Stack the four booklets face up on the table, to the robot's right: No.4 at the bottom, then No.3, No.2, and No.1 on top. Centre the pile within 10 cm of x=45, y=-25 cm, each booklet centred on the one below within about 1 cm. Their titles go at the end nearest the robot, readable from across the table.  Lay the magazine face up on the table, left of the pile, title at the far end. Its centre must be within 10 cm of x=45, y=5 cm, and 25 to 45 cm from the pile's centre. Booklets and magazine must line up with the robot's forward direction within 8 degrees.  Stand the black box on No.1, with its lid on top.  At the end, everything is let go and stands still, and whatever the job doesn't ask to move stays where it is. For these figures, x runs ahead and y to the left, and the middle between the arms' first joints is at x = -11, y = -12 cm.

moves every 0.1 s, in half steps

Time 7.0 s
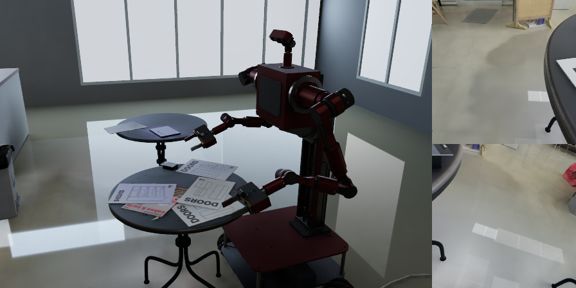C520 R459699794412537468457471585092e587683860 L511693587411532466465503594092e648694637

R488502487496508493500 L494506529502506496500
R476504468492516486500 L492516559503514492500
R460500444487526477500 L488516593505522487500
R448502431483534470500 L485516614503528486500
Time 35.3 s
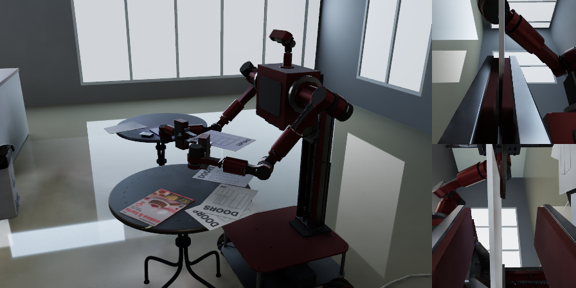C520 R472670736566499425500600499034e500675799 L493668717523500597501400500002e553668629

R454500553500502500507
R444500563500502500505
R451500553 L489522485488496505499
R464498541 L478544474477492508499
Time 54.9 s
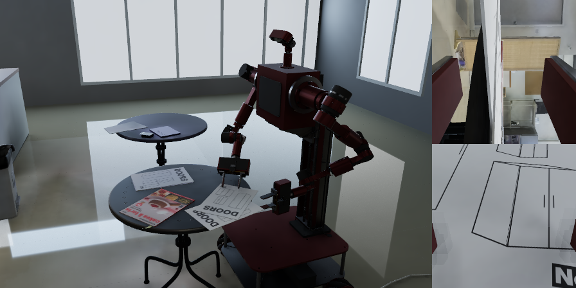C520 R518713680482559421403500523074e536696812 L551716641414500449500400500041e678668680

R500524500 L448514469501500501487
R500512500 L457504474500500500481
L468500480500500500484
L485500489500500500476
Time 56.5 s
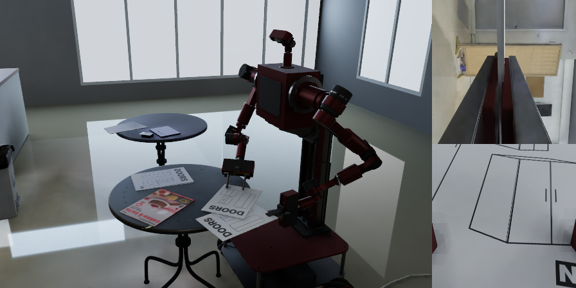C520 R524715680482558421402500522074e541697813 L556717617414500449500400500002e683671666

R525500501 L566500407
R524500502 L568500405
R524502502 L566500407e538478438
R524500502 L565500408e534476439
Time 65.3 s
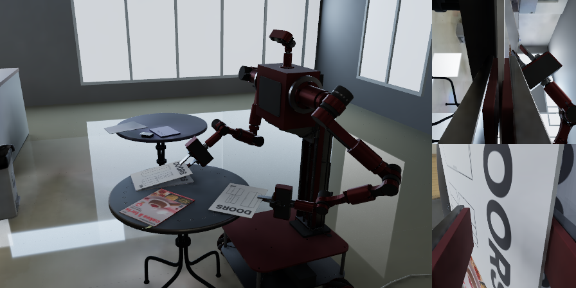C520 R456706727425559470555581520034e563694799 L551716659408500538501400500002e678673602

R539512516 L499462501501510501499
R550488519 L497446500503532503498
R560480521 L496438501503552506499
R544474498500486497500e521498508 L490438498501560507498
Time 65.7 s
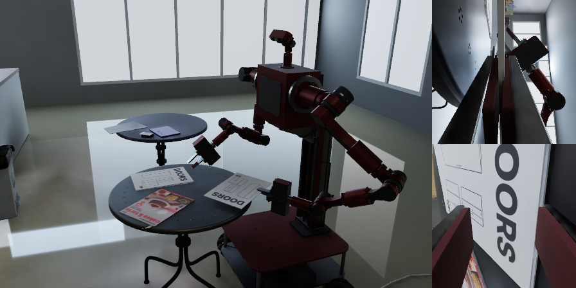C520 R467704730426559469555580522034e570694803 L550705660421496562502400496002e664667579

R521468473502472496500e473504503 L490440501501560504498
R515450451500458494509 L486444497500560506499
R520438439499446493509 L485450498500560506499
R520434439496442496508 L480454496497560506499e366460449
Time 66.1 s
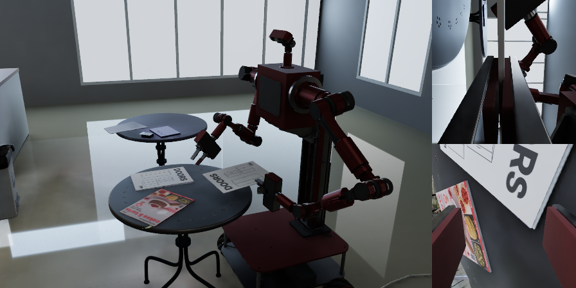C520 R473694719444562446548578540045e557695805 L548694661456494590501400493002e632655555

R519438441492440497506 L478456496496560504499e377474475
R519444447487442498507 L473460497496560504499
R516448453485444498505e412488508 L469460499496560504499
R516454461483444496506e422486507 L465458497496560504499e368508531
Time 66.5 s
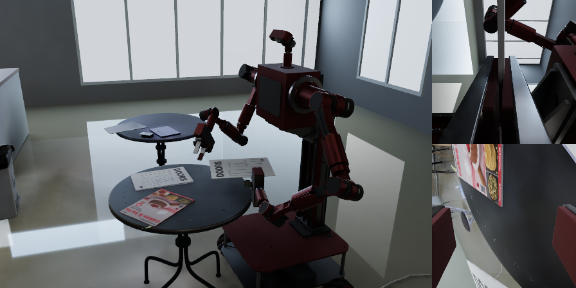C520 R477682708474556421529582549055e537694807 L544686660499496600498400496002e604651554

R517458465480444496505 L462458497496560504499e362510548
R515462475478444496506 L454452494496558504499
R515466481476446495505 L448446491496558504499
R513470488476448495505 L458452493497544506499
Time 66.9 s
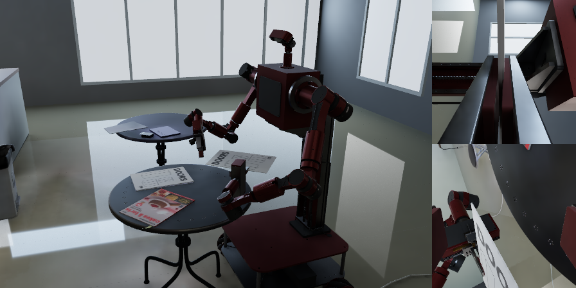C520 R481675702511542410511590543064e522690808 L535676658540499592500400499002e576650565

R516470491475446493500 L466460496498530504499e420498557
R514472495475446493500 L483480496499516501498e467516538
R513472499473448495500 L494492503
R513474505472448493500
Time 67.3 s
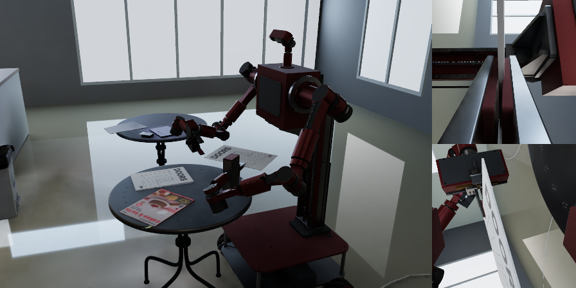C520 R483670702543526414501596529066e511684804 L532673658549500587501400500002e567651572

R512474508471448494500 Le511526512
R511474509471450494500 Le515530516
R512474510471450492500
R508480509478462493500
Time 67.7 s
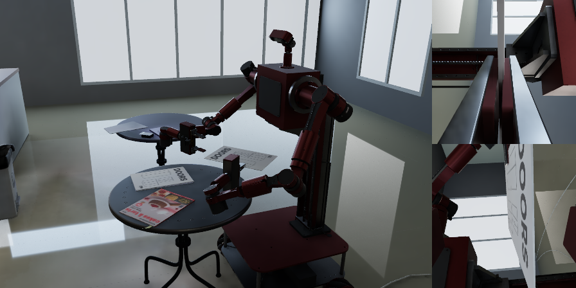C520 R486666704574505433499600506066e498673793 L532673658549500587500400500002e569654574

R505484506485476495500
R503492503493488498500 Le509520510
Le508516509
hold
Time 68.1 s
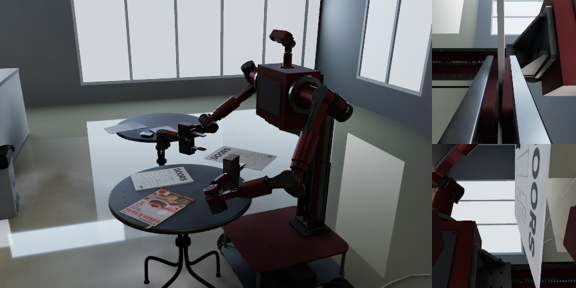C520 R486664705581499441500600500066e494667788 L532673658549501587500400500002e569655574

hold
hold
R517522489500500500487
R535544479500502500487
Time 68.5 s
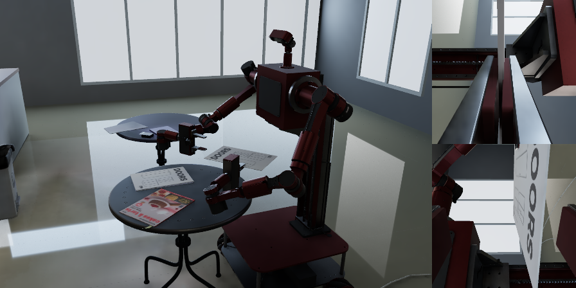C520 R487664704581500441499600499058e494667788 L532673658549501587500400500002e569656575

R554546464500502500478
R566538453499502499481
R557520459499500499476
R545506469500500500480
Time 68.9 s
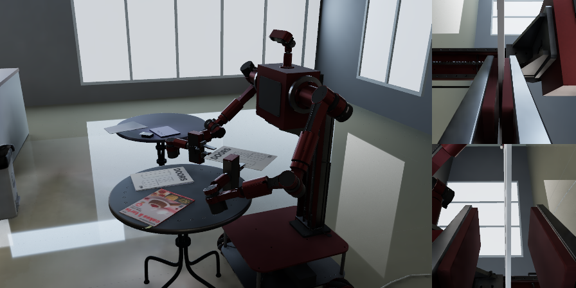C520 R499673696580499440501600499026e504674785 L532673658549501587500400500002e569656575

R523500484500500500474
R506500495500500500479
hold
hold
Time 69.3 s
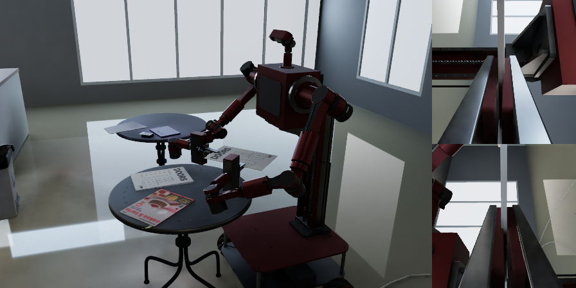C520 R503673694581499441501600499002e506675784 L532673657549500587500400500002e569656575

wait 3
L500500500500500500524
L500500500500500500524
L500500500500500500508
hold
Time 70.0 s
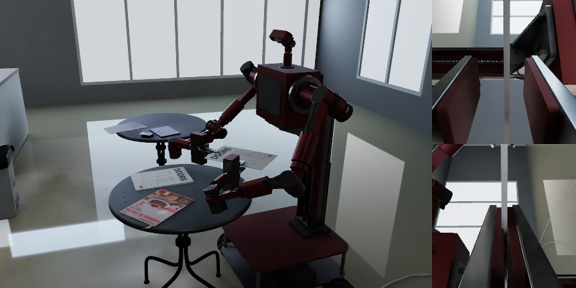C520 R503673694580499441501600499002e506675784 L532673657549500587500400500025e569656575

hold
hold
L490500480500500500510
L478500458500500500510
L466498439500500500508
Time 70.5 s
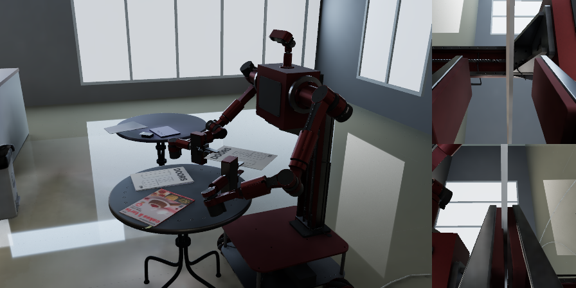C520 R503673694580499441501600499002e506675785 L529674651549500587500400500036e567654575

L458498427500500500505e463476515
R507526507504508507500 L464498440e465480518
R512550513508518512500 L473496459
R505554520511530515500 L487498480
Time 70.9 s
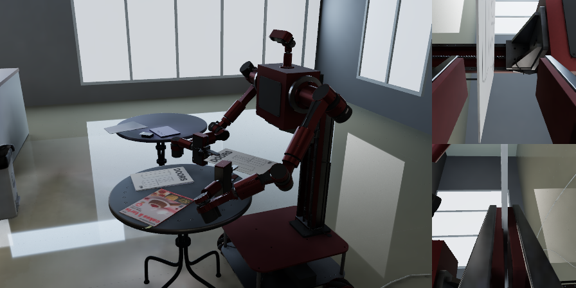C520 R504678695574507433494600503002e511680790 L522673640549500587500400500039e561650578

R496552525515536516500 L496498496
R479532530515544516499
R463514534516552515500
R448492535516558512500
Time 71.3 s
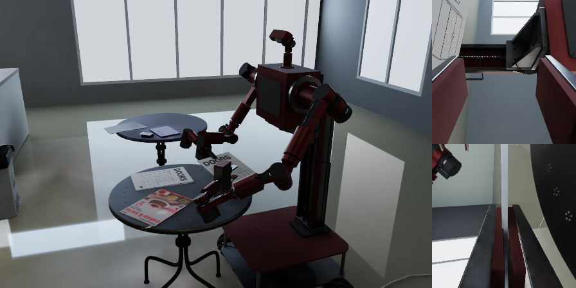C520 R499683700551521416487598517002e524690804 L522673640549501587500400501039e560649578

R436476534515558511500
R428462534514558509500 L473510509497494511505
R424454532514560506500 L445522517492486524505
R422450531513560505500 L411526527487480536509
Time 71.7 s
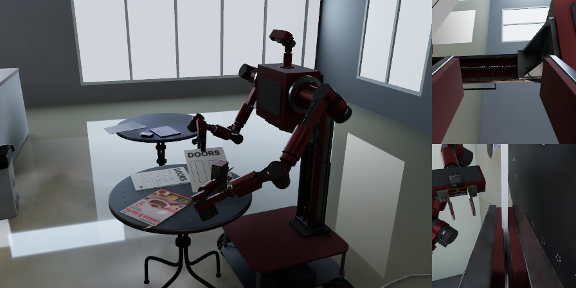C520 R482675708503534406496594534002e533694812 L514676643542510590512401505047e558647579

R421450529513560505500 L390530533481476544508
R421452526513560502500 L380522534480478549511
R424454524511560500500e507492439 L378518533480478549509e474480519
R428460522511558500500e509490424 L377512534478480547510e477484519
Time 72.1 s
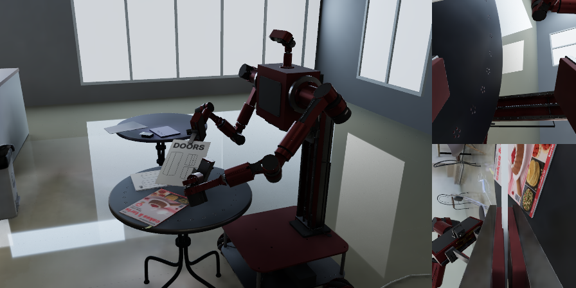C520 R466667714463544418514590542001e536693805 L489682650519535592543413524063e552642582

R433466521511558498500 L377510534478480547508
R438478519510556496500 L375508533475482547510
R445486517507554496500 L377512532473482547508
R451498515507554496500 L378514530471482545510
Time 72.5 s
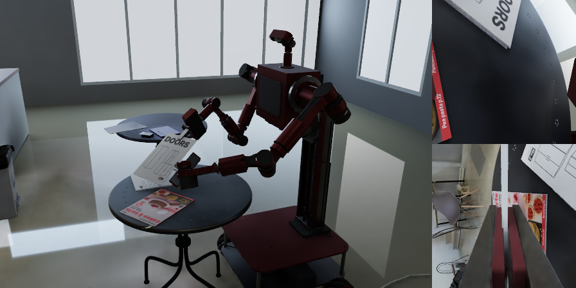C520 R452664719434551444534586538002e538689788 L462684656490553584564439546079e547639586

R456508514507554493500 L380522529471482545508
R464524511507554490500 L381534527468480545500
R470534509506554492500e544466421 L386546529464478544500
R479534506505542493500e538472441 L400562524463476539500
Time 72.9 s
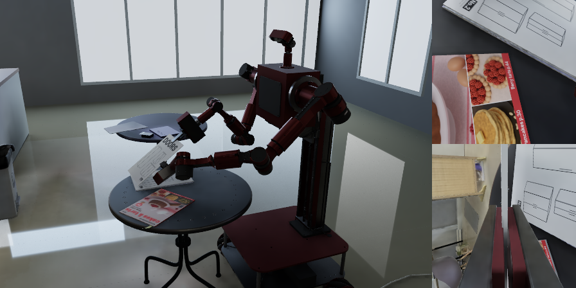C520 R445669721422557475552582524002e545684774 L437693662459564565569476568084e543640593

R491530502505530493500 L414574522463476537500
R496516501503514497500 L443562515475484526500e497534544
R499504499 L470544511485490516500e501536540
L487530504493494507500
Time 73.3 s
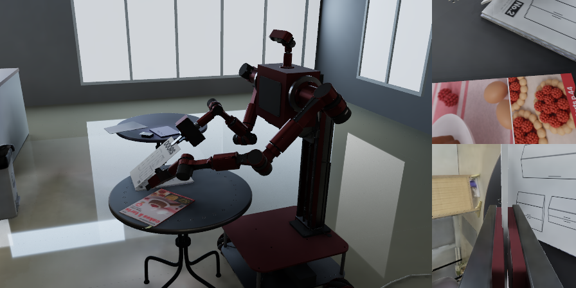C520 R444672721421559484556580520002e548681769 L426704665442565549563499577084e542645601

L499520501
L500508500
Le504510507
Le504510507
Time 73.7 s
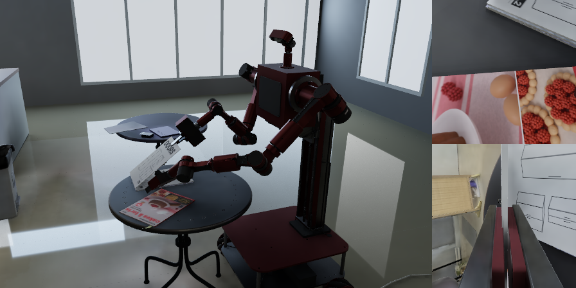C520 R444672721421559484556580520002e548681769 L426706664441565547563501578084e542646602

hold
hold
hold
R518514505 L501522504
R535528511499498499500 L501544510
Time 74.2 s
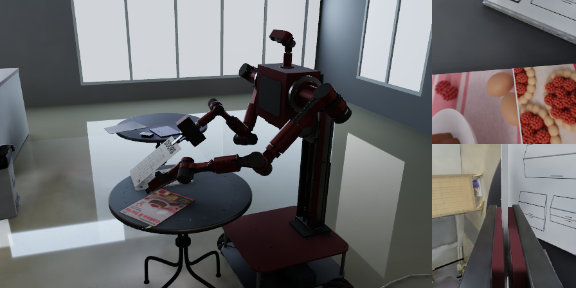C520 R445672721420558483555581520002e549682770 L426708665441565547563501577084e542647603

R539550513499498499514 L502544509
R535564514499500499512 L500534503
R531574513500500500514 L507524502500502500500
R525574510500500500510 L517518504501504499500
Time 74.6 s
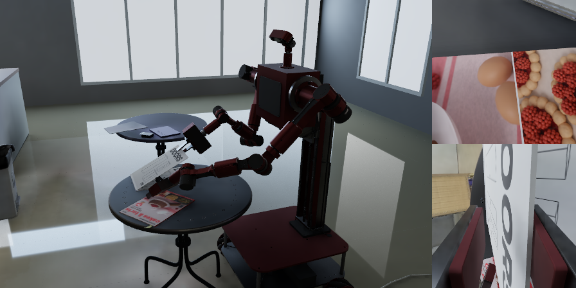C520 R452685724421558482555581519022e560687779 L426714666441565548564500577084e544651607

R521578508501500499513e544514536 L534510504500512500500
R517578506501500499510e541510533 L549506506500518500500
R514584506 L556506505500518500500
R511590506 L558506504499518499500
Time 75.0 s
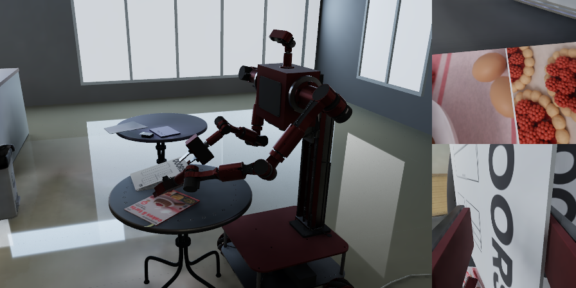C520 R455700725421559482556581519034e567690786 L435714668446564555571500570084e548655603

R524552511 L557504502499518499500
R539510516 L557504502500518500500
R553488519 L557504502500518500500
R561482522 L557504502500518500500
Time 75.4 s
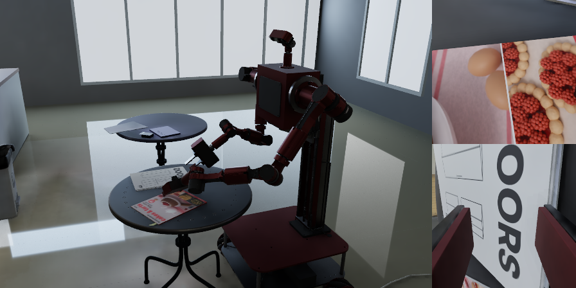C520 R462706728421559483555581520034e574691792 L446714669454564561580500560084e553658597

R523478536504502502500 L555504501500518500500
R482476549510502502500e499500501 L558504501499520499500
R454468572514502503508e476506503 L557504500499520499500
R442464591518502505508 L555504501500518500500e526516487
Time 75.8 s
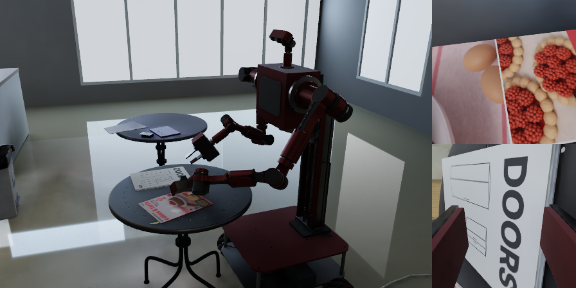C520 R461700741420559488554579527041e575691794 L459714670464564568588500547084e558660592

R439466602521502505507 L557504500500518500500e526516487
R439468602522502504505 L557504500499518499500
R439474605524500502507 L557504500497518500500
R439478605523498501506 L557504500499518501500
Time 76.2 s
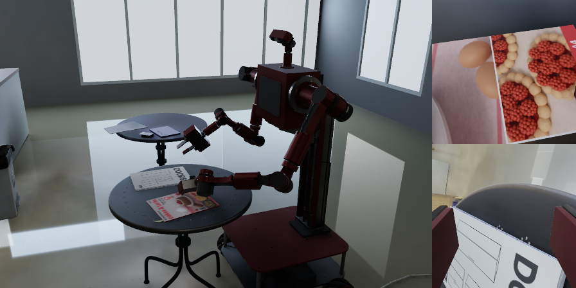C520 R448694763419558498553575541051e562694802 L471714671473564572594500535084e563662588

R440482606523498501507e446508542 L555504498500518500500
R440486609525498501505e447506546 L557504497500520500500
R443492609524496500507 L555502498499520501500
R441496611524496497506 L554502497499518501500
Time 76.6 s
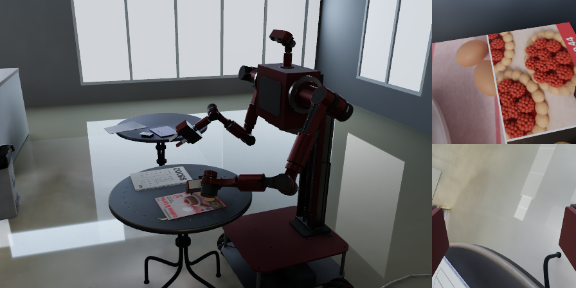C520 R438692782419558505551567554061e552696811 L481714671482564574597501523084e566663585

R441500611524494497507 L538494497500514500500
R443502609526492495505 L523482498500508500500
R446506612524494494506e454490574 L510464499
R444508614524494494505e459486570 L503450497
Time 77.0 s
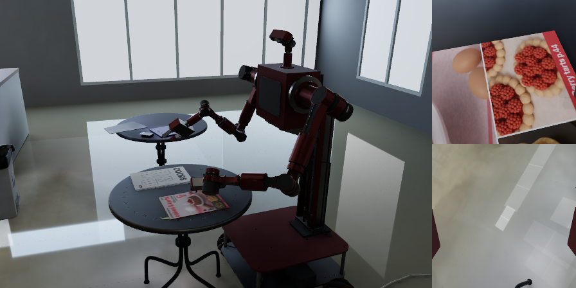C520 R426692805420559511550554568071e540695828 L488712670487565575599500516084e568662582

R446510612523492492507 L499468499e499498499
R446512612523490490506 L499492499e501508507
R446514612522490488507
R447514611520492487506
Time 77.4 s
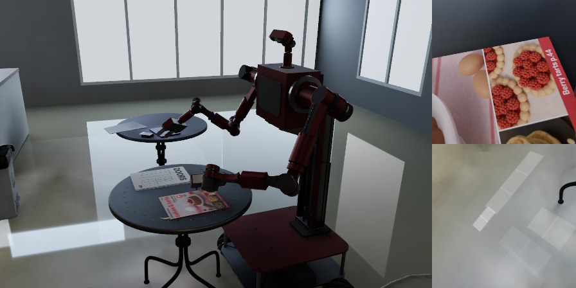C520 R414696828424563516547538580082e532690845 L488708669487565575599501516084e568661582

R447512611519492485500
R447512611519490485500
R446512612518490484500
R446514612516490482500e453458546
